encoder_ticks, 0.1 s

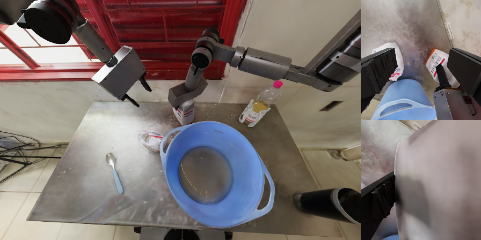R joints 29 79 13 -57 71 79 37, 682 23 124, 28 19 -94, 56 -83 0, 58. L joints -74 43 34 -108 -113 64 -135, 637 183 221, 14 -20 -97, 83 -51 23, 72. Base. Head 3 57. Camera 298 1 579, 54 4 -84, 5 -100 -2
2373,2952,2192,1405,2859,2942,2470,58,1208,2542,2432,822,764,2777,510,72,0,0,2048,2080,2701

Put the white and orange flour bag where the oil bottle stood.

2373,2956,2192,1408,2857,2943,2471,72,1208,2542,2432,822,764,2777,510,72,0,0,2047,2081,2700
